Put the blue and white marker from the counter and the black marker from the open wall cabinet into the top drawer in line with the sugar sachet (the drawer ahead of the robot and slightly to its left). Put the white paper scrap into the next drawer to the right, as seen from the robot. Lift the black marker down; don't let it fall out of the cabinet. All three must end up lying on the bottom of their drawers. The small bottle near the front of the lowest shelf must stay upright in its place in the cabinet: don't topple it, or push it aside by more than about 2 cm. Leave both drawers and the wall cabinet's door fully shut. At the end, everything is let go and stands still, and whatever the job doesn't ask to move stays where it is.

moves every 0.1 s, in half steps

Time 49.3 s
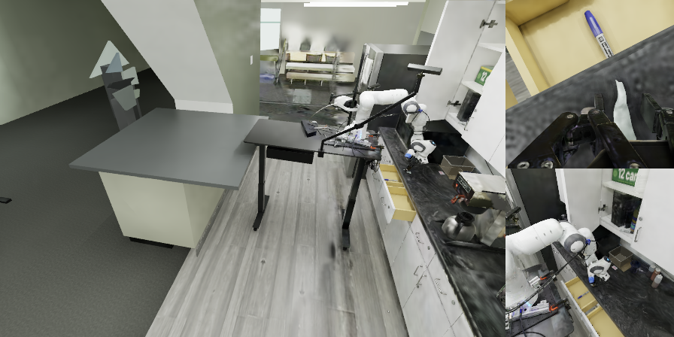C533 R867835759476594523564497577041e822674761

R510516495496498496492
R506512497497500497461
R506508497497500497468
R506504497499500499471
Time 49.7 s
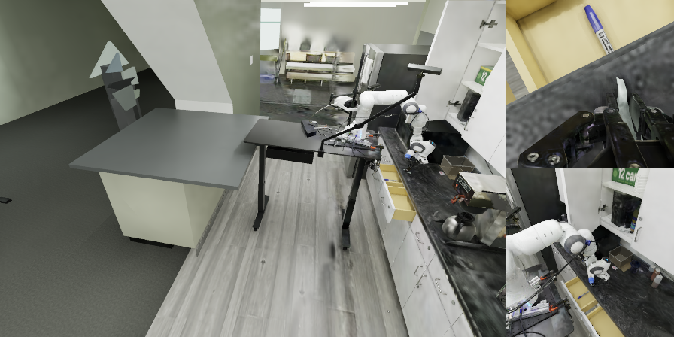C533 R868836759477595522563497577019e822675761

R504502498497500500481
R501502499497500500487
R500502500497500500487
R499502499499500501487
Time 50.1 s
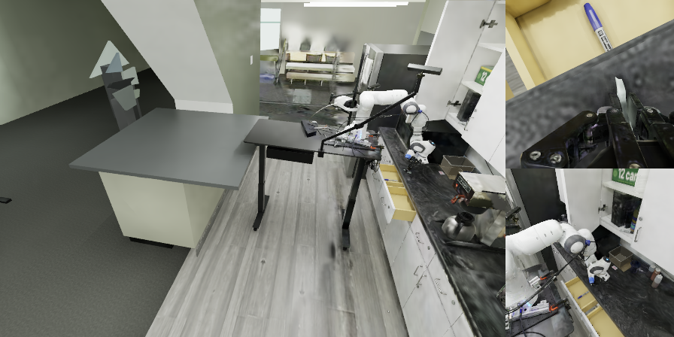C533 R869836759478595521563497578014e822675761

hold
R497502497
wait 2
R497492497
R497486497
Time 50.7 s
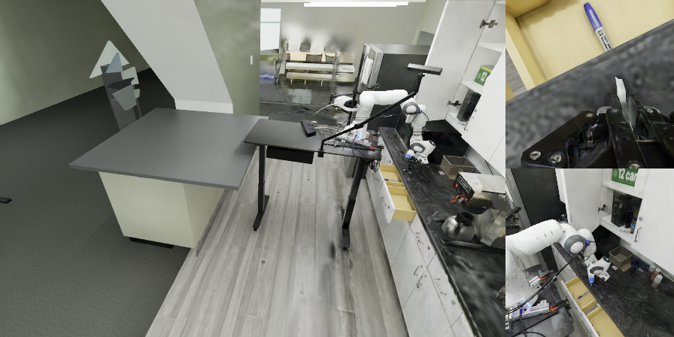C533 R869837759478595521563497578014e822675761

R497466497
R497446497
R497426497
R493410502
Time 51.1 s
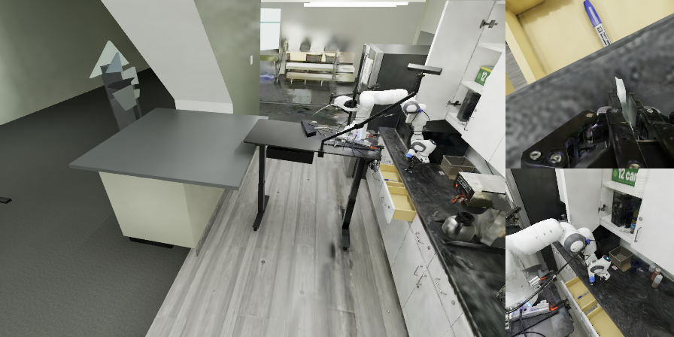C533 R870833758479596520563497578014e822673761

R487414505
R480424506
R476442508
R473458508
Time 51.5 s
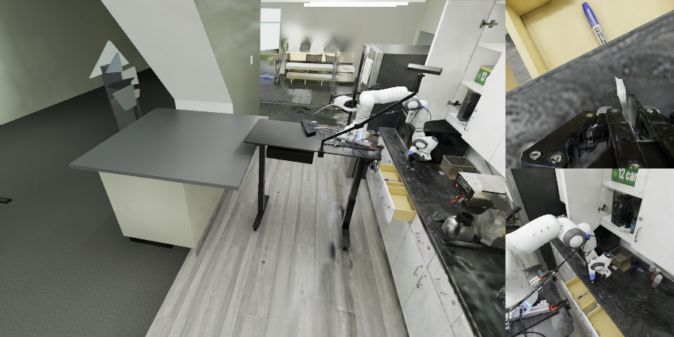C533 R871827758479596520563497578014e822666761

R475468507
R478472507
R482474505
R487480505
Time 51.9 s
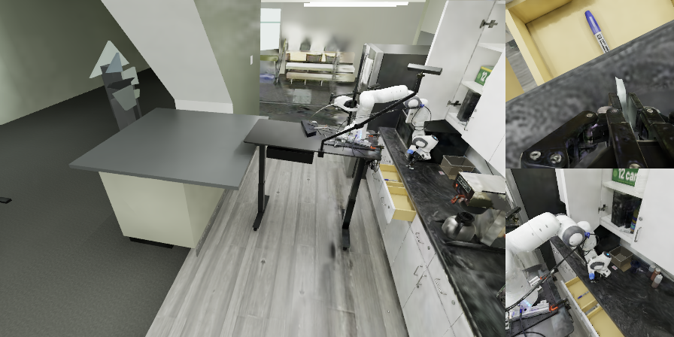C533 R869824758478595521563498578014e822663761

R492488503
R496496502
hold
R503506500
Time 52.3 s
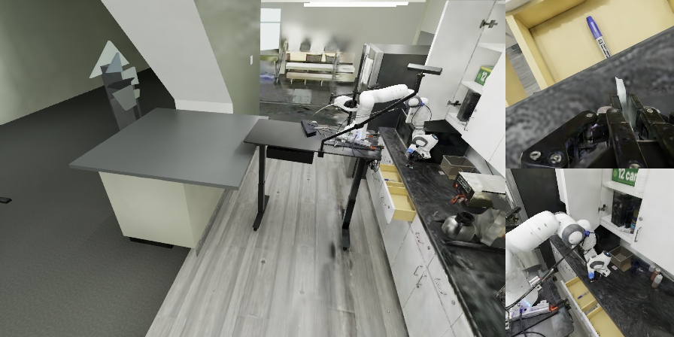C533 R868822759477595521563498578014e822661761

R503506500
R506506500
R506506500
R506506500
R506506500
R506506500
R506506500
R497508492500500497490
R489508482
R470512462498496493490
R452514442497492492490
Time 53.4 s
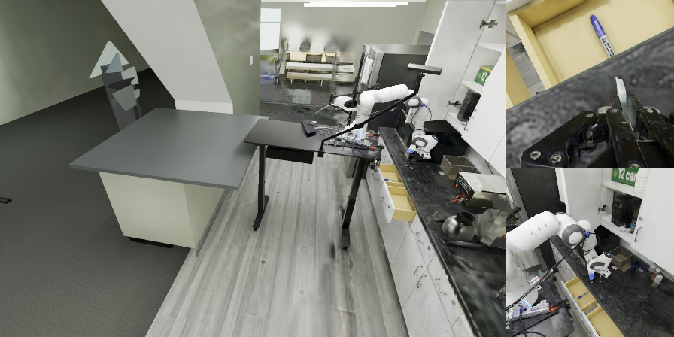C533 R867823757477595521563499578014e822661761

R451512447497490492490
R442510441497488492490
R441506440497486489490
R435504435497486489490
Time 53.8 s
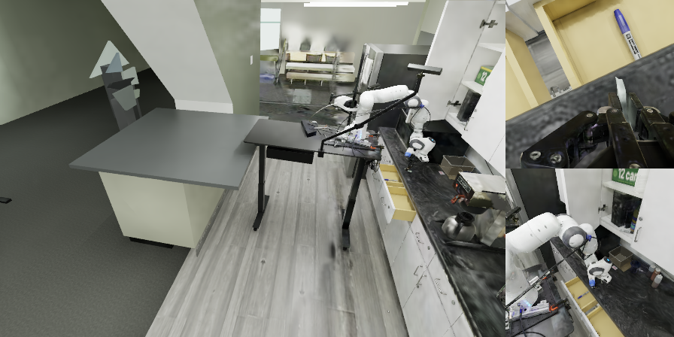C533 R860825748479596519561498579014e820661756

R446500450497488492490
R444496448497486492490
R443496447495486490490
R435496440495484487490
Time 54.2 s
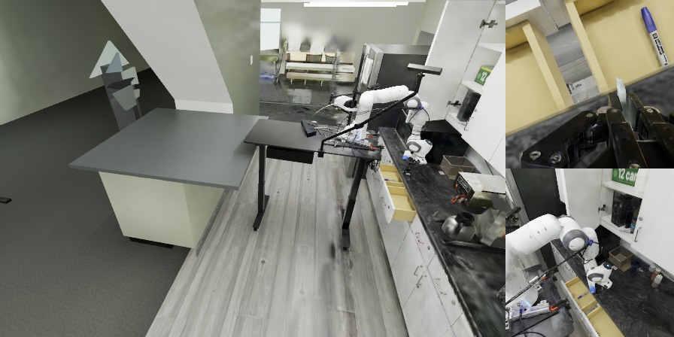C533 R851828738482597516557497582014e817661749

R446492453495486490490
R443494450497486492490
R444496446495486490490
R441500440497484489490
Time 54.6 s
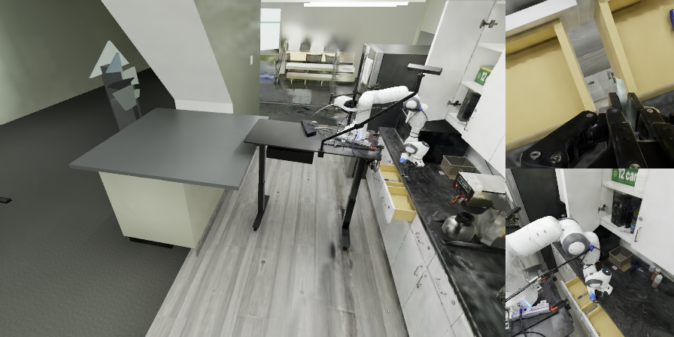C533 R842830729485598514554497584014e814661743

R450498454498486490490
R450506451498486490490
R450512448497486489490
R447522443495486487490
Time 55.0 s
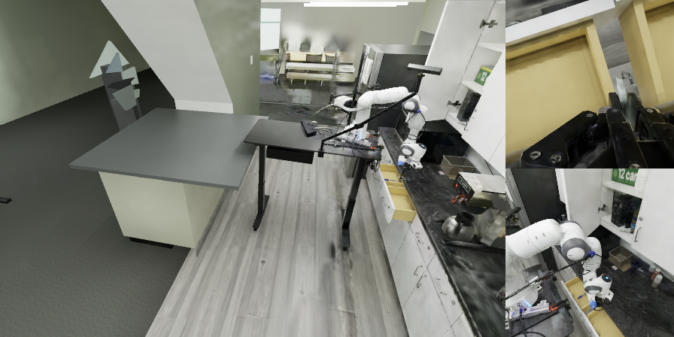C533 R835831720487598512550496586014e810662736

R456520456497488489490
R456530456497488489490
R458538454497486489490
R461544451495486487490
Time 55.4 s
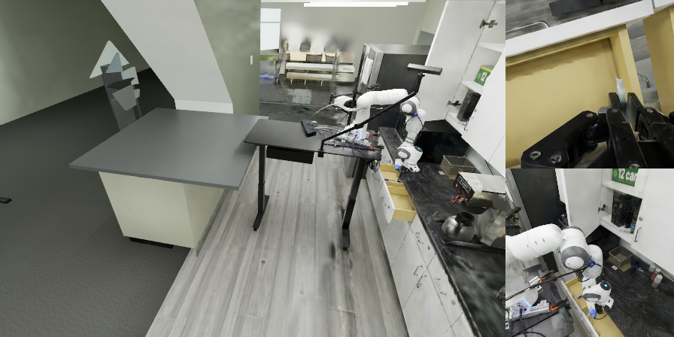C533 R827835713490599511547496588014e805666730

R468564455495488487490
R476580459497488489490
R487578469495490490490
R502588480497492492490
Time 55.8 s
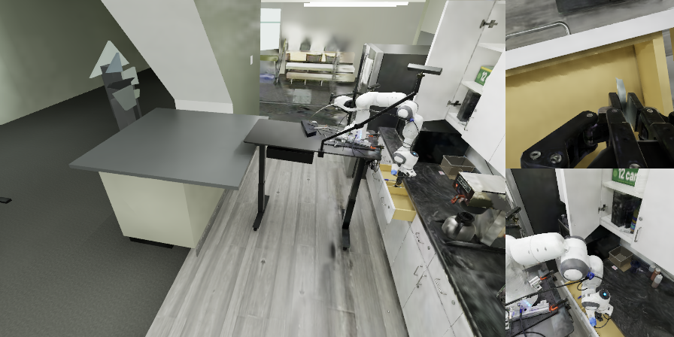C533 R821844707492599510545495589014e801674725

R512596490497492492490
R517586494495492493490
R515590495497494494490
R515586495497494494490
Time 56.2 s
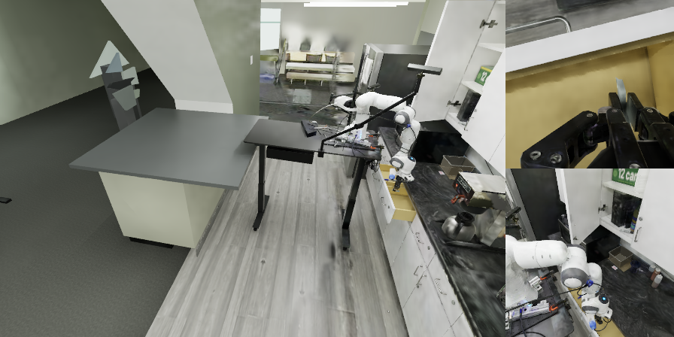C533 R820855706492599509544495590014e800686725

R515580495497494494490
R514572497498494496490
R513562498498494496490
R513552498498494496490
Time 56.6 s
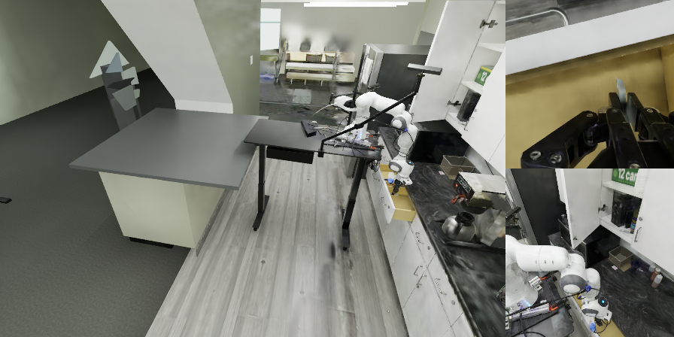C533 R821865706493599508544496590014e798696727

R513542498500494497490
R511532500500494497490
R511528500500494497490
R510526501500494497490
